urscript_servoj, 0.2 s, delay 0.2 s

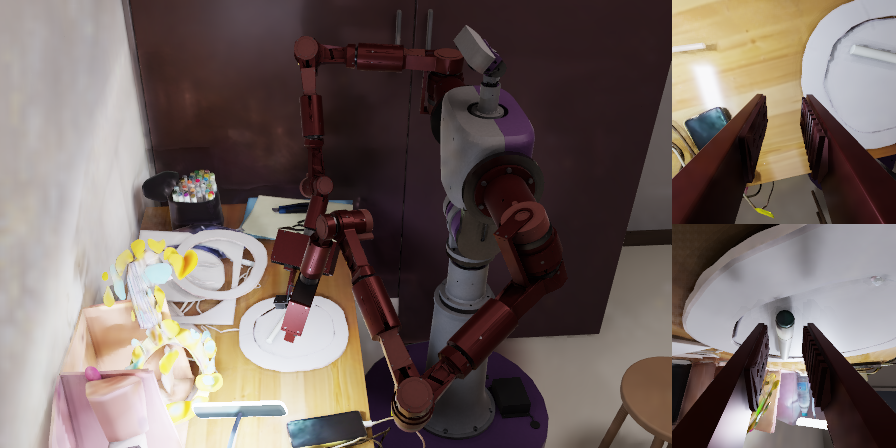R joints 1 79 122 98 -30 -21 134, 449 13 36, 32 62 -71, -89 46 0, 22. L joints 25 58 -33 -114 -64 107 -52, 466 280 160, 25 -8 -97, -29 -96 0, 21. Camera 501 1496 1272, -9 -82 -56, -99 11 0
servoj([0.0261, 1.3856, 2.1297, 1.7121, -0.5244, -0.3751, 2.3309]) # right
rq_move(194) # right
servoj([0.4289, 1.0194, -0.5809, -1.9864, -1.1205, 1.8609, -0.9013]) # left
rq_move(196) # left

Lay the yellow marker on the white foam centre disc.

servoj([0.0732, 1.3704, 2.1311, 1.7448, -0.5091, -0.3554, 2.3340]) # right
rq_move(196) # right
rq_move(198) # left
